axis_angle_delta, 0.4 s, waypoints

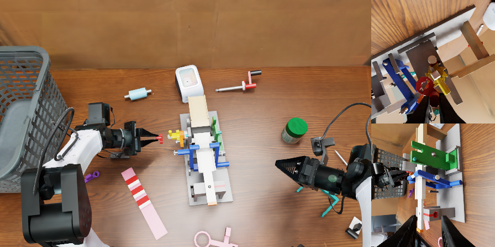R 249 -220 200, 47 75 -46, 3 -54 -84, 27. L 376 139 124, 24 -83 -51, 92 2 39, 10. Camera 20 36 866, 48 0 -88, -2 -100 -1

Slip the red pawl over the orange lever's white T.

right position: 0.0 0.0 0.0; rotation: 0.25 -0.87 0.43 0.1; gripper: 2.7
left position: -1.3 -2.0 1.1; rotation: -0.75 0.59 0.30 5.7; gripper: 0.0
